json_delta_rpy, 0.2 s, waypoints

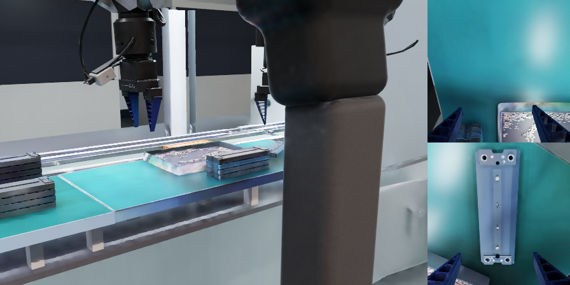R 298 -225 91, 0 0 -100, -88 -48 0, 71. L 261 244 135, 0 -1 -100, 100 0 0, 71. Camera -598 707 298, 77 -60 -21, -61 -79 0

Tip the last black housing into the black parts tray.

{"right": {"position": {"x": 6.2, "y": -9.0, "z": -9.2}, "rotation": {"roll": 0.6, "pitch": 0.3, "yaw": -1.0}, "grip": 0.70}, "left": {"position": {"x": 0.1, "y": -0.2, "z": 0.1}, "rotation": {"roll": 0.5, "pitch": 0.1, "yaw": -0.3}}}
